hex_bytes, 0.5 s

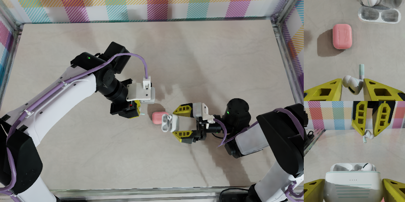R 72 705 252, -100 7 5, 5 0 100, 60. L -51 681 291, 48 88 -9, 0 -10 -99, 22. Camera 812, -1 91 42, 100 1 0

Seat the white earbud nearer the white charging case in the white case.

81E98498E8048107F5CBC86781A8727F77FB842D55
